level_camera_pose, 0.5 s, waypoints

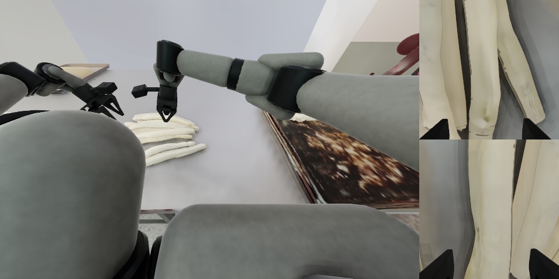R -174 295 418, -29 96 -1, -18 -5 98, 44. L -368 295 414, 48 88 1, -9 6 -99, 42. Base. Camera 422, 0 72 70, 100 0 0
R456574355471596499482495598044 L408574353548588501491506401042 B500500500

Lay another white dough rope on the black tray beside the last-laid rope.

R457597356470596500482494598045 L414600355548588500492505400041
